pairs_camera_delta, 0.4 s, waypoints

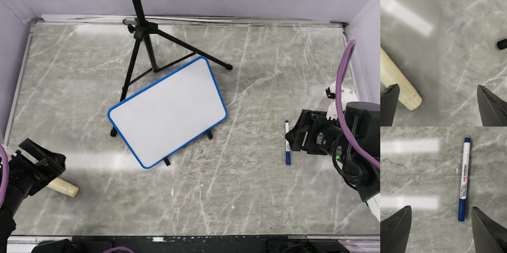R 288 22 632, -10 -36 93, 99 8 14, 60. L -350 94 592, -20 -41 89, 82 -57 -8, 80. Camera 738, 1 -29 -96

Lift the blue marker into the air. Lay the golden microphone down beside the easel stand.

R: position x=+7 y=+20 z=+43 rotation rx=-8.3 ry=+4.5 rz=-0.3 grip=-10 | L: position x=-42 y=+32 z=+24 rotation rx=-12.3 ry=-3.2 rz=-12.9 grip=-1
